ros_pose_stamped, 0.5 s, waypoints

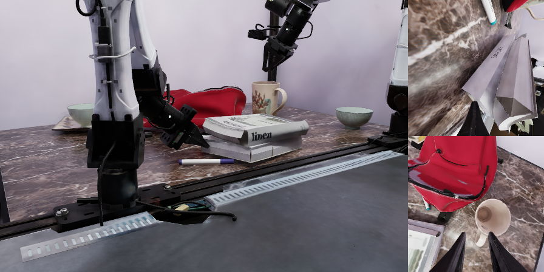R 322 -191 194, 50 18 -85, 44 -89 6, 40. L 164 137 34, -11 -77 -62, -12 -61 78, 0. Camera -552 563 269, 83 -49 -25, -51 -86 -1
right_pose: {position: {x: 0.3219, y: -0.1909, z: 0.1944}, orientation: {x: -0.934, y: -0.227, z: -0.273, w: 0.032}}
right_gripper: {position: 0.0395}
left_pose: {position: {x: 0.1642, y: 0.1374, z: 0.0336}, orientation: {x: 0.897, y: -0.077, z: -0.024, w: 0.434}}
left_gripper: {position: 0.0000}

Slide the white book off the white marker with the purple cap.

right_pose: {position: {x: 0.3217, y: -0.1908, z: 0.1943}, orientation: {x: -0.934, y: -0.227, z: -0.273, w: 0.033}}
right_gripper: {position: 0.0400}
left_pose: {position: {x: 0.1563, y: 0.1086, z: 0.0311}, orientation: {x: 0.896, y: -0.064, z: -0.031, w: 0.438}}
